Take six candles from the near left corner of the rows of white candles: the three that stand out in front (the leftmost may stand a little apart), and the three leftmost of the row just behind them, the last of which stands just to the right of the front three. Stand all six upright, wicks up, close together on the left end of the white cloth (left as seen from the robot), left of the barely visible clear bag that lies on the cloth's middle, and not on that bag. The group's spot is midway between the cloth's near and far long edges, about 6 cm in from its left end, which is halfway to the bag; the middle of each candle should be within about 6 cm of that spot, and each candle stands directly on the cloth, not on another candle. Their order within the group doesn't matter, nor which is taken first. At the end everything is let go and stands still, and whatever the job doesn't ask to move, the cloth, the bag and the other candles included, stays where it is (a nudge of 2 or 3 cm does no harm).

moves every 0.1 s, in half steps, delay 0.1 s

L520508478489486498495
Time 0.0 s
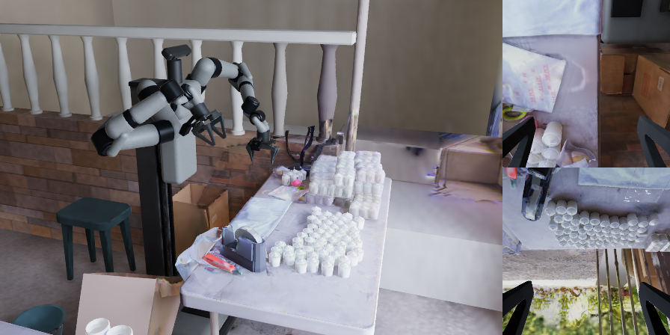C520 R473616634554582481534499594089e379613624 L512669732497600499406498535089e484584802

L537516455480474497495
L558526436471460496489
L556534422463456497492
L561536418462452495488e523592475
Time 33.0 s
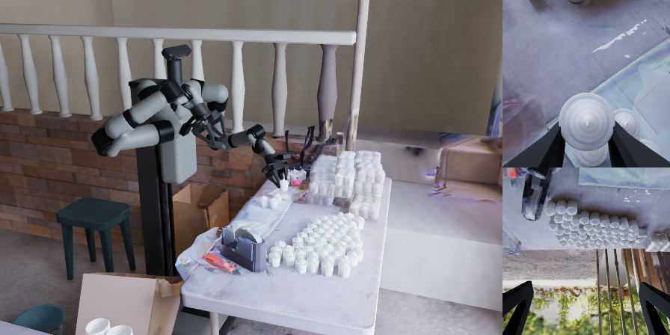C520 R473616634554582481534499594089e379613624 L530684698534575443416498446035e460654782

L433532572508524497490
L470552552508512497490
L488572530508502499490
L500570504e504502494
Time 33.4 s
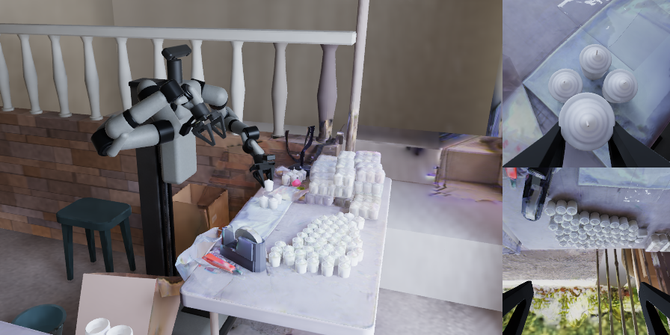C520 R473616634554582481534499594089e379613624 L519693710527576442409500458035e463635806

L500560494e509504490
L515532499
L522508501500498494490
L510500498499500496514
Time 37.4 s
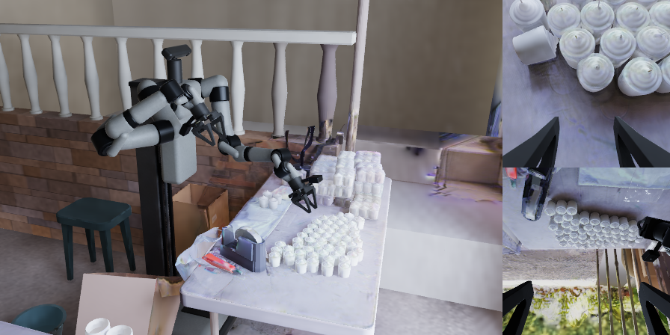C520 R473616634554582481534499594089e379613624 L561694661552577463443500418047e476648732

hold
hold
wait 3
L508516493
L519532487500502500500
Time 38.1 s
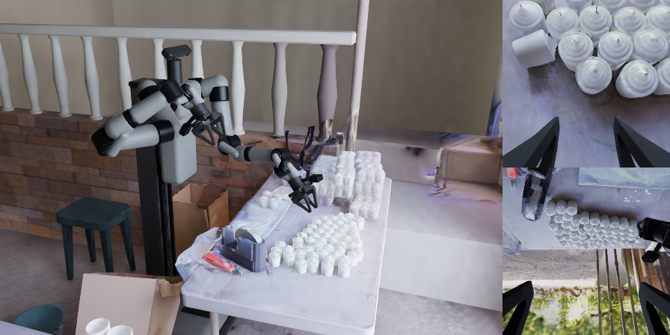C520 R473616634554582481534499594089e379613624 L561694660552576462442499418047e477647731

L526542484500504500500
L530536483499506498500e518474472
L528520479e515470467
L523508477
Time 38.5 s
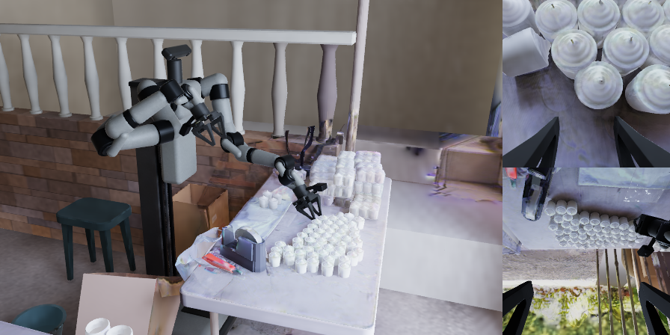C520 R473616634554582481534499594089e379613624 L566702658551577461440500420047e480643728

L523498475
L528492479
L520494484
L511492490
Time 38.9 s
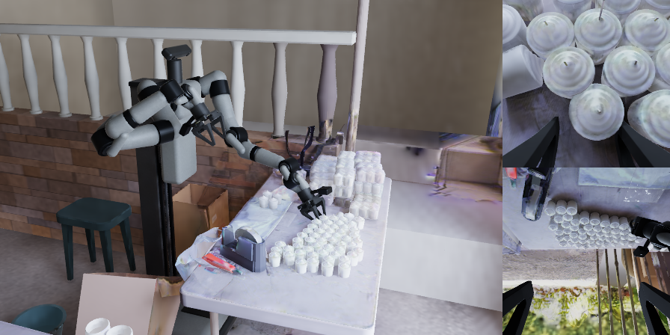C520 R473616634554582481534499594089e379613624 L570703654551577461440499420047e484636722

L504496494500500500480
L504500499500500500480
L502500499500500500488
L503500501500500500493
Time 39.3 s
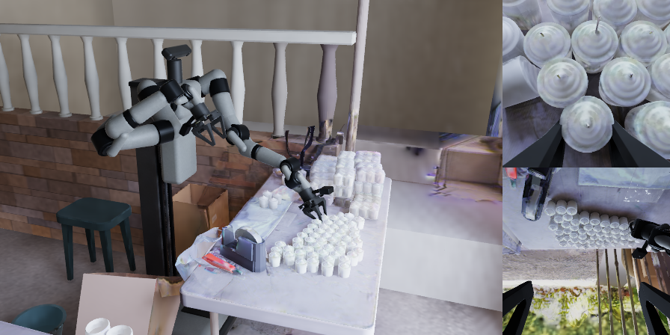C520 R473616634554582481534499594089e379613624 L571702653551577460439499420035e486634721

L503500501500500500493
L503500501500500500493
hold
Le493506498
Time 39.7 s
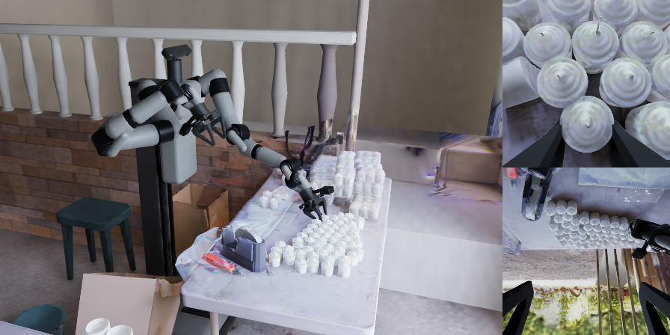C520 R473616634554582481534499594089e379613624 L571702653551577461439499420035e485634721

Le493506498
L484480508
L468464518
L449452542500506500490
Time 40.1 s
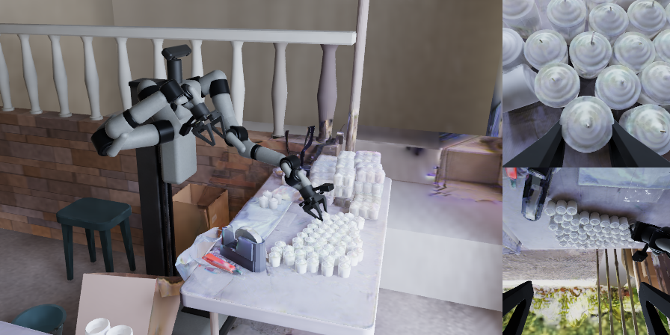C520 R473616634554582481534499594089e379613624 L569695651551575457438498422035e482639725

L433458567504510500490
L414468580505514502490
L404470580503516503490
L399486586503520501490
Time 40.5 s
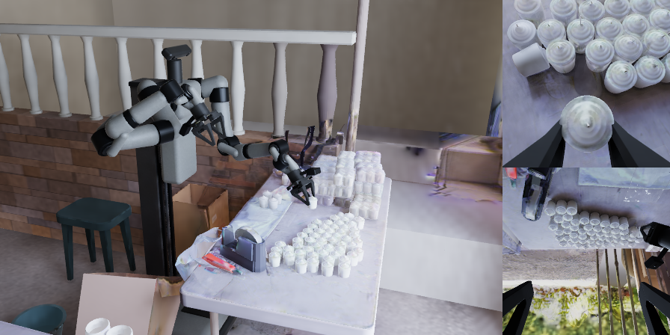C520 R473616634554582481534499594089e379613624 L557685662548575454432498426035e474651738

L396502587504524500490
L393518592505524502490
L391516591505522502490
L392514589505522502490
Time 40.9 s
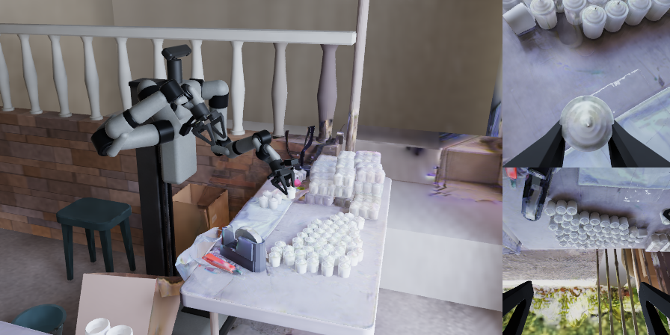C520 R473616634554582481534499594089e379613624 L537682678541574447422499438035e465657761

L389516586505522502490
L393514586504520500490
L398512587503520501490
L427520584508516497490e583322661
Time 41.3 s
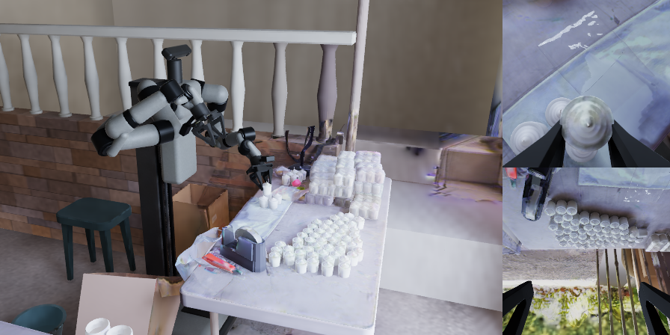C520 R473616634554582481534499594089e379613624 L512685692528574440412496453035e460648789

L442528581509514495490e558344611
L474554556509506495490
L495560517502502495490
L497562497
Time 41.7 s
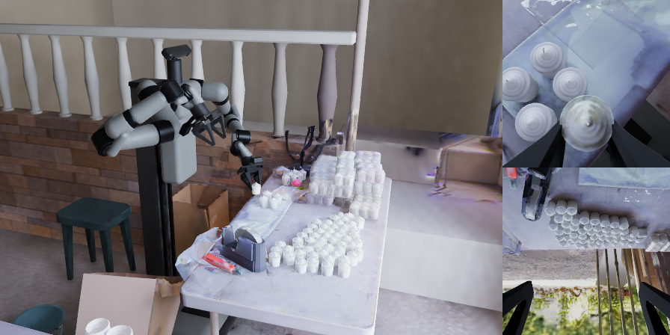C520 R473616634554582481534499594089e379613624 L505691703527576441409500458035e468629806

L492554490
L498530490
L497514492
L497502492499502498514
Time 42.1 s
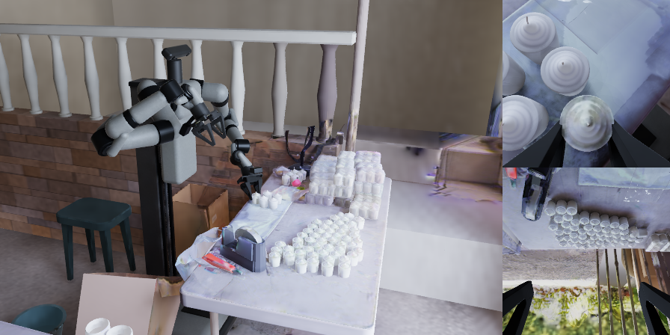C520 R473616634554582481534499594089e379613624 L505701703527576441409500458035e466633804

L497500492500502500514
L499500496500502500512
hold
hold
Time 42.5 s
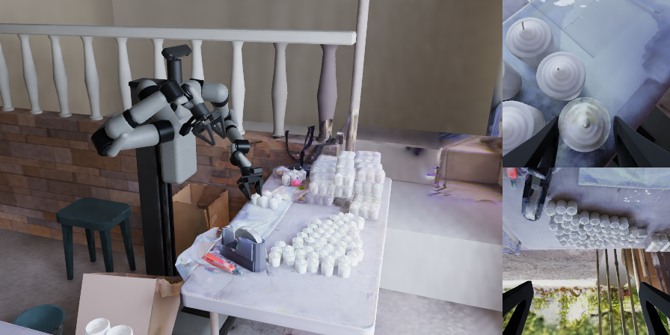C520 R473616634554582481534499594089e379613624 L505701702527576441409499458047e466634803

hold
hold
hold
hold
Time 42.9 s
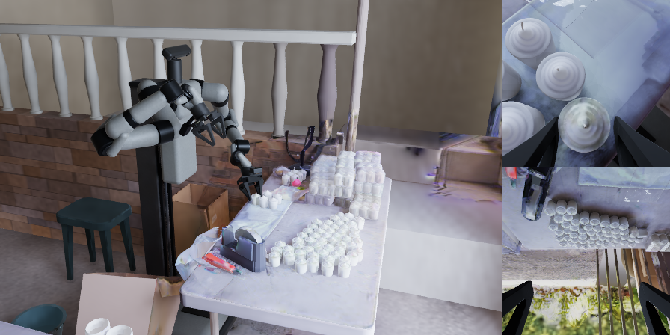C520 R473616634554582481534499594089e379613624 L505701702527576440409499459047e466633804

L497480510
L492460518
L494436517
L504426516
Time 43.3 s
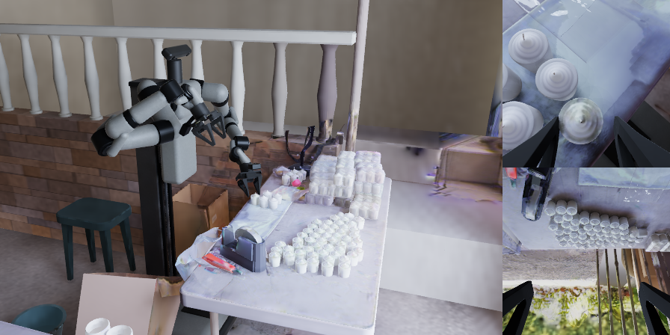C520 R473616634554582481534499594089e379613624 L503695702525575439409498460047e467631805

L537438478501492497500
L574456445502486495500
L595478412499480496500
L599486398497480499500e515610373
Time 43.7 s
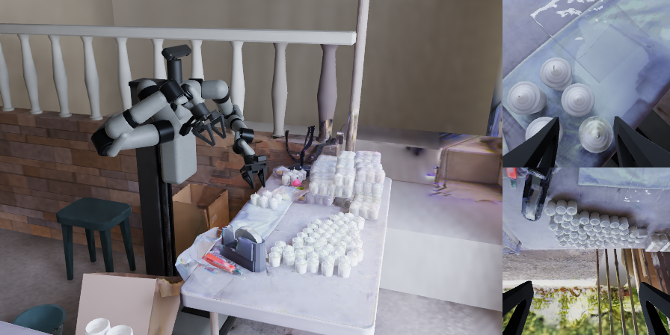C520 R473616634554582481534499594089e379613624 L512687695529577443412499453047e473634796

L608488394497480497500
L603486392495480498500
L606486395497480497500e527538352
L604488396497480499500e526522350
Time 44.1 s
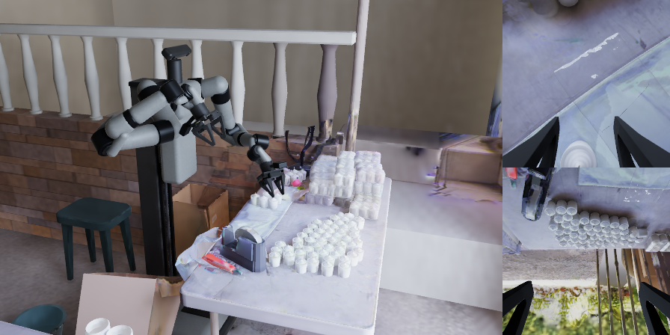C520 R473616634554582481534499594089e379613624 L534687676538577448420500440047e478647771

L588490402496482501500
L578490412497482499500
L564498430497488499500
L553508447e507486427
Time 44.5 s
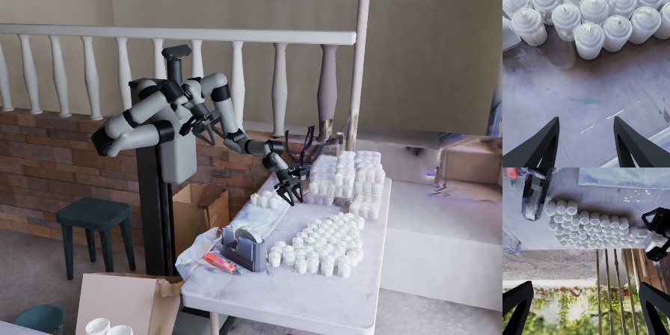C520 R473616634554582481534499594089e379613624 L549689660543577453427499432047e482647748

L540516458e500492442
L532528465
L510520475
L505502492
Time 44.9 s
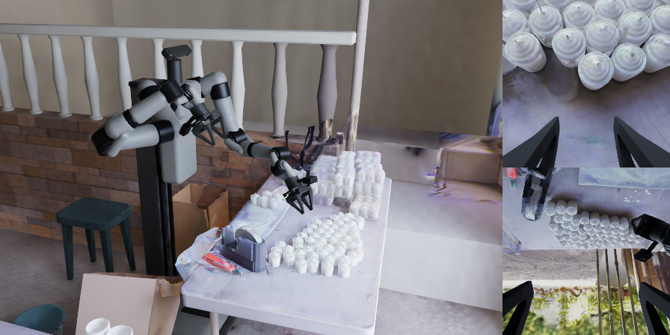C520 R473616634554582481534499594089e379613624 L554693654543577453427499432047e483644739

L508488497
L506492498
L506494498
L504494499
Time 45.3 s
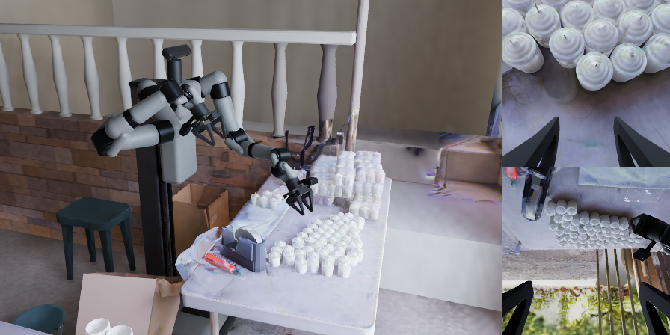C520 R473616634554582481534499594089e379613624 L555693654543577453427499432047e484644738

hold
hold
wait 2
L508518493
L515534484
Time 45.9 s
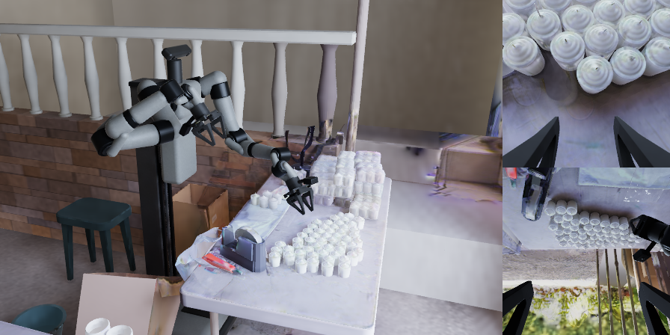C520 R473616634554582481534499594089e379613624 L556693653544576452427499432047e484643738

L516544475500498500500
L517540470e500480449
L517524466
L514514467
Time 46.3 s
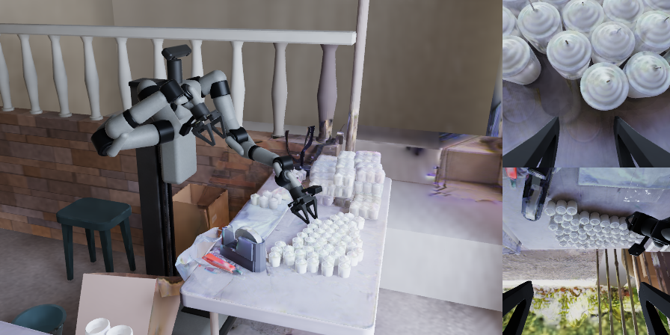C520 R473616634554582481534499594089e379613624 L560702649545576454429500430047e485639730

L516502469
L519496472
L513492478
L504490482
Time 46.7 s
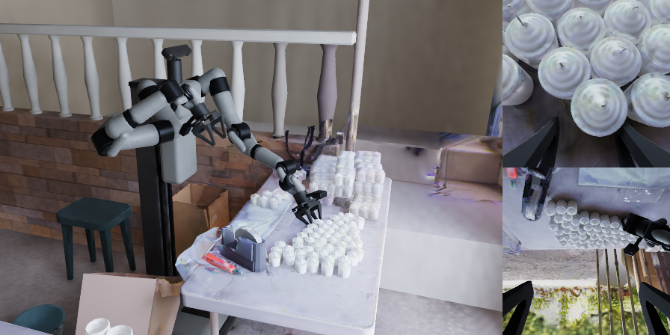C520 R473616634554582481534499594089e379613624 L563704646545576453429499430047e487633723

L500494489500502500480
L499500496501500502480
L501502502502500499488
L503500503502500499494
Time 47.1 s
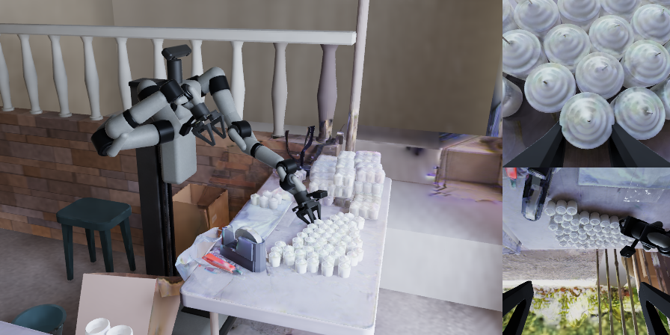C520 R473616634554582481534499594089e379613624 L563702642544576452428498431034e488630721

L501502502502500499494
L501502502500500500494
L503500501500500500504
hold
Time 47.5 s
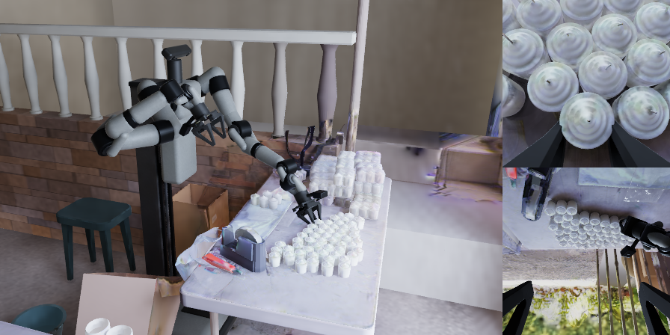C520 R473616634554582481534499594089e379613624 L563702643544576452428498431034e488630720

Le496506500
Le496508500
hold
L488480515
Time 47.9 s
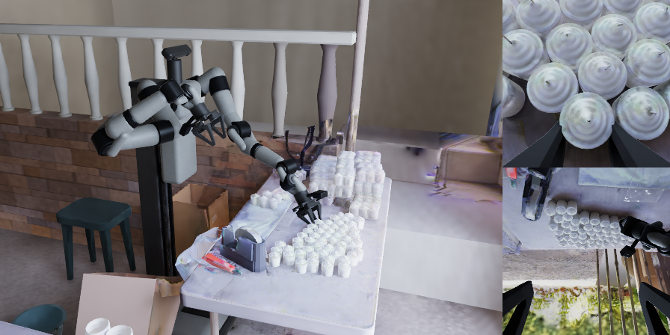C520 R473616634554582481534499594089e379613624 L563702643544576453428499431034e487633723

L476458528
L456446559502504499500
L439456584503510501500
L422474606505512502500
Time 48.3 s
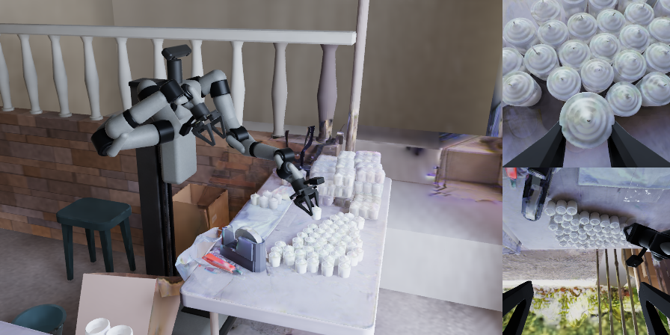C520 R473616634554582481534499594089e379613624 L559689648544574449426498433034e484641733

L419482617508510504500e447564611
L410494614506514504500e441552613
L406506609501518504490
L407518617503518503504
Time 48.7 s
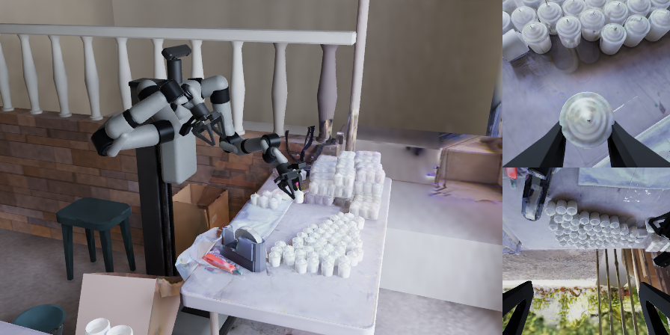C520 R473616634554582481534499594089e379613624 L544682668540574446420500440034e475652756

L404522621506516504500
L405520618506516504500
L403518614504516505500
L403518614504516505500
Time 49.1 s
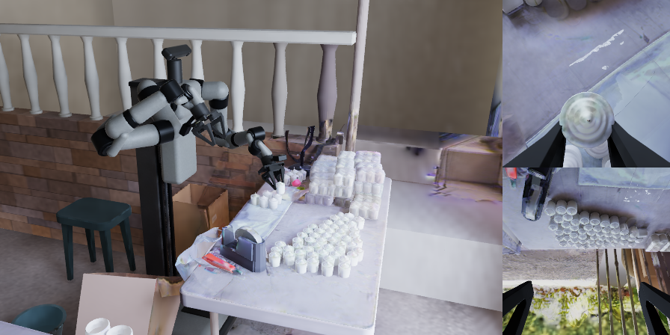C520 R473616634554582481534499594089e379613624 L525683694534575443414501450034e467646786

L400516609504516505500
L421524610507514502500e579250639
L440526616508510499500e553278591
L465552592511504500500e517382541
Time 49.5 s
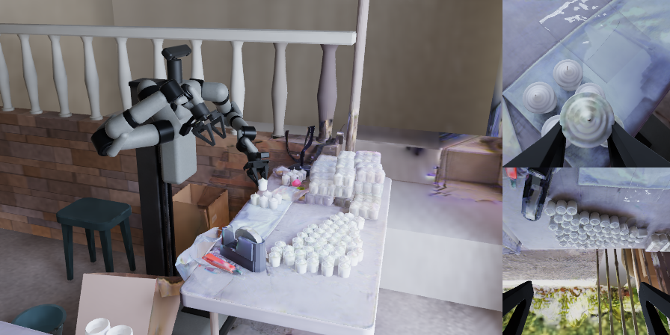C520 R473616634554582481534499594089e379613624 L509686708526573437409498460034e470624808

L486570548509500501500
L497566503
L485562488
L489540487
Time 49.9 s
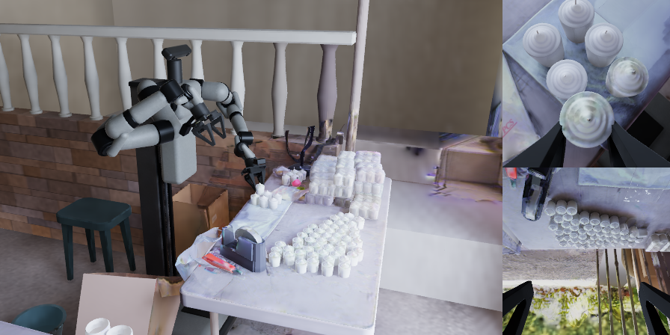C520 R473616634554582481534499594089e379613624 L509697715528576441409501459034e471616811

L488522491e504508492
L487508494499502503515e509494495
L499502498500502500515
L502500499499500498511
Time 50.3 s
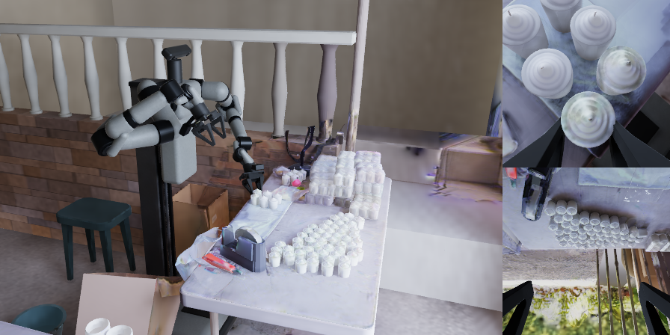C520 R473616634554582481534499594089e379613624 L507701714525576441409499460041e470619810

hold
L495502498
L496502500
hold
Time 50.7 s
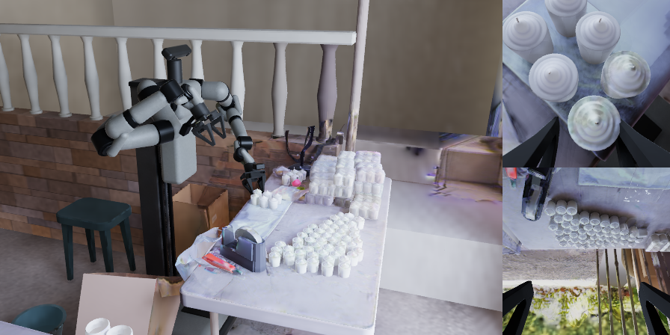C520 R473616634554582481534499594089e379613624 L508701714526576440409500460047e471619810

L497504492
L495508487
L494508485
L494508489
L496506495503500501480
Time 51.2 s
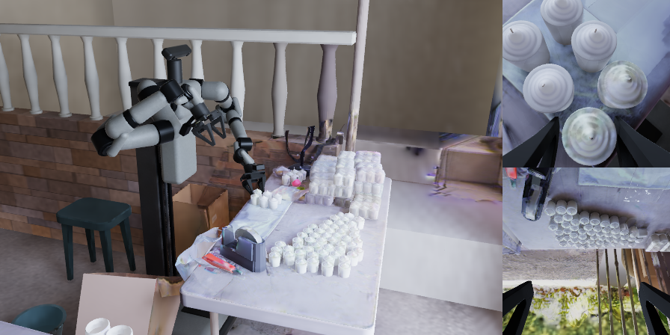C520 R473616634554582481534499594089e379613624 L508701711527575439409500460047e470621809

L496504500501500502480
L496504501501500502489
L498504501501500502493
L499504503501500502493
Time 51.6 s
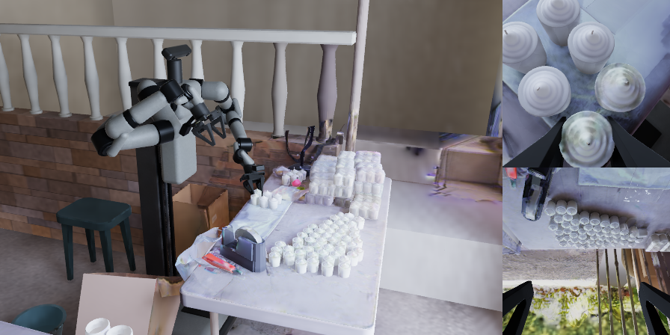C520 R473616634554582481534499594089e379613624 L508701711526575440409500460034e471622808

L497504503501500502493
L500500500
L503494497
L506496493e512494493
L509498490e514498491
L514498486
L514498486
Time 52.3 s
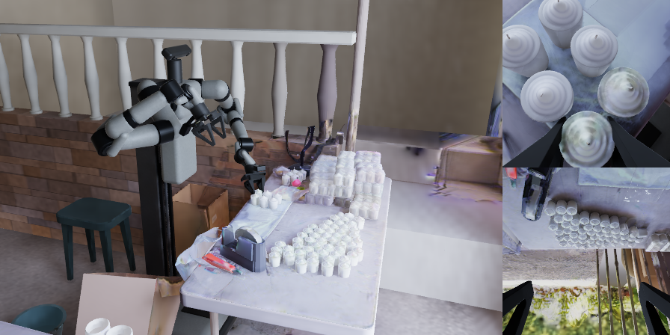C520 R473616634554582481534499594089e379613624 L509701710526576440409499460034e472622807

L505504492
L503506497
L502504499502500499514
L500504500502502499511
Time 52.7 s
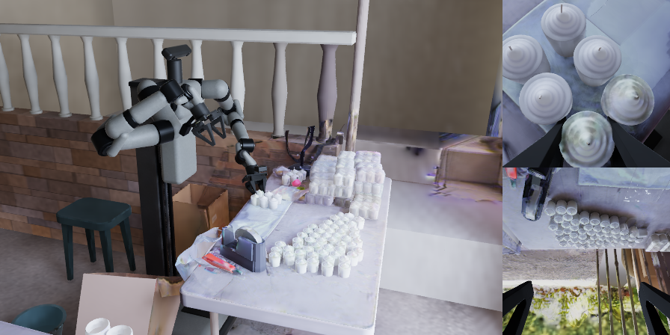C520 R473616634554582481534499594089e379613624 L510702708526575440409499459036e472623806

L501502502500502500508
hold
hold
hold
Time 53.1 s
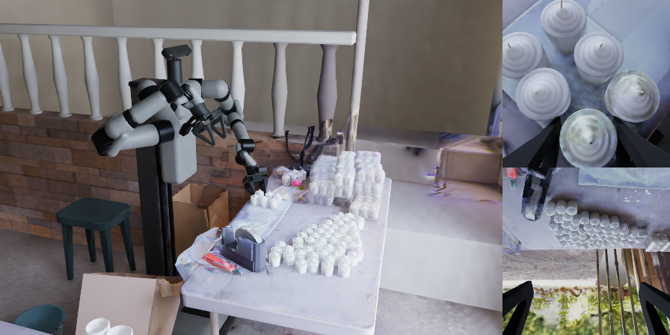C520 R473616634554582481534499594089e379613624 L510702709526576440409500460044e472623806

hold
hold
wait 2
L496482508
L495466515
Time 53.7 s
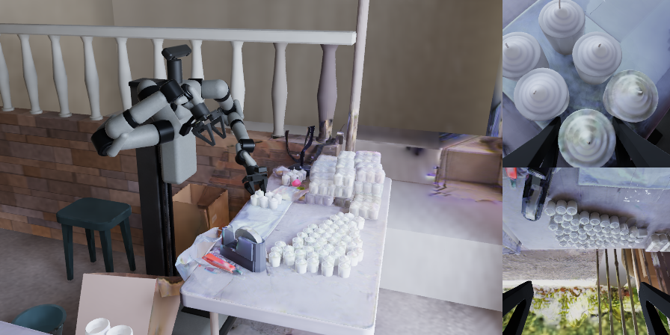C520 R473616634554582481534499594089e379613624 L509701709525576440408499460044e473621807

L495450521502504499500
L499446526501508497500
L498426529501516497500
L491414533502522499500
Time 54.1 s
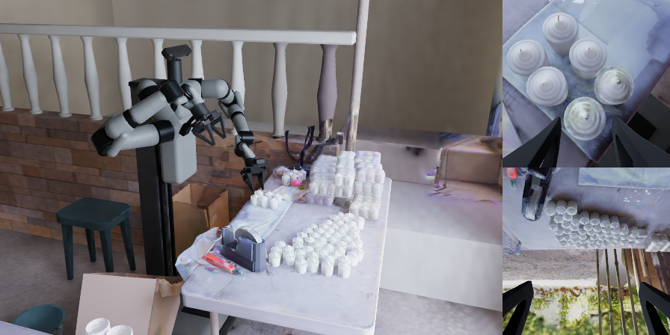C520 R473616634554582481534499594089e379613624 L507693712522576439406498465044e474612810

L496422529501518497500e508376510
L501442525500514496500e501398502
L506470515503506497500
L514484503
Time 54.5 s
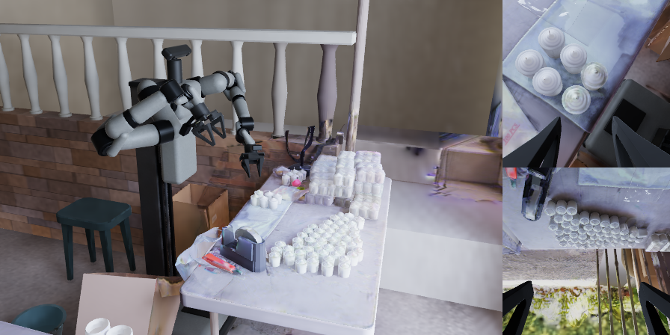C520 R473616634554582481534499594089e379613624 L505680717514576437403498476044e475593812

L504496500
hold
hold
hold
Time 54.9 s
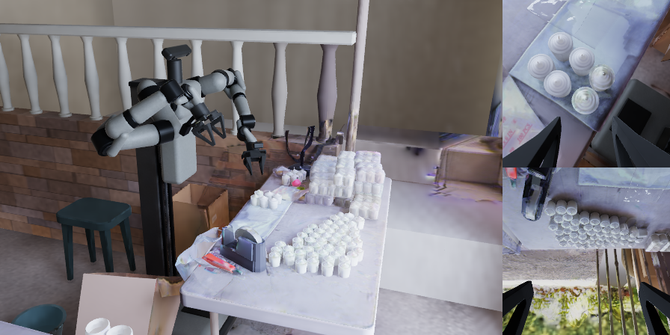C520 R473616634554582481534499594089e379613624 L507678717515576437403500476044e475590812

hold
hold
hold
hold
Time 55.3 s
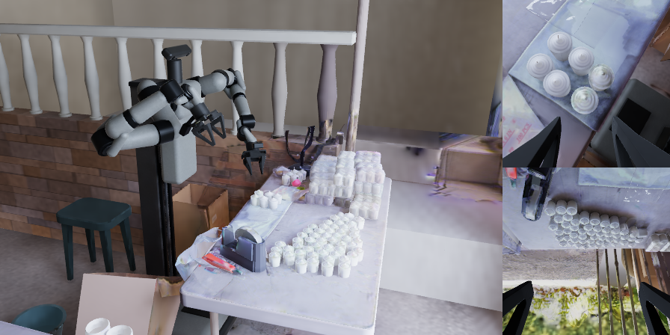C520 R473616634554582481534499594089e379613624 L506678717515576437403499476044e475590812

hold
hold
hold
hold
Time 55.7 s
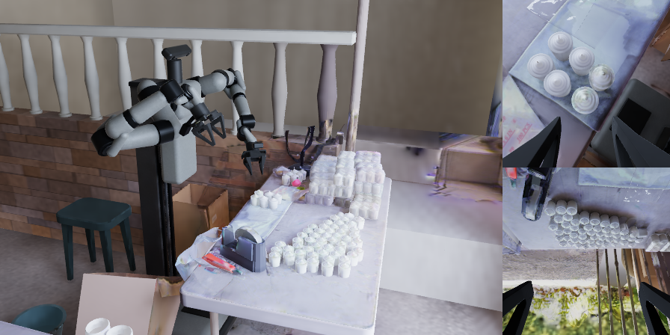C520 R473616634554582481534499594089e379613624 L506678717515576437403500476044e475590812

hold
hold
hold
hold
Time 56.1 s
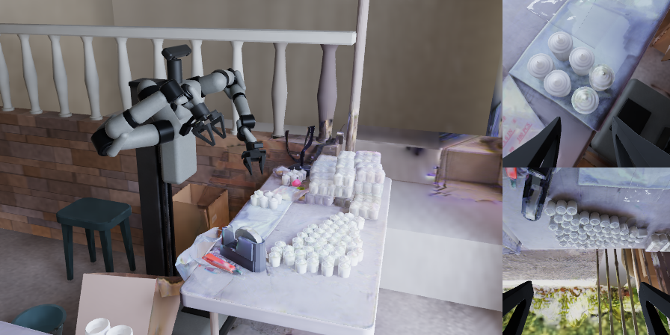C520 R473616634554582481534499594089e379613624 L506678717515576437403500476044e475590812

done
